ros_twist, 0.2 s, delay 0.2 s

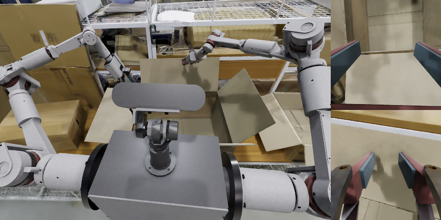R 838 -62 441, 73 25 -64, 32 -95 0, 38. L 560 222 442, 10 -38 -92, -100 -1 -10, 77. Base. Head 0 47. Camera -130 -42 981, 71 10 -70, 11 -99 -3

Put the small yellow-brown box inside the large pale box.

right_twist: {linear: {x: -0.036, y: -0.003, z: 0.048}, angular: {x: 0.00, y: 0.00, z: 0.00}}
right_gripper: {position: 0.039}
left_twist: {linear: {x: 0.000, y: 0.000, z: 0.000}, angular: {x: 0.00, y: 0.00, z: 0.00}}
left_gripper: {position: 0.078}
cmd_vel: {linear: {x: 0.000, y: 0.000}, angular: {z: 0.00}}
head: {pan: 0.00, tilt: 0.00}
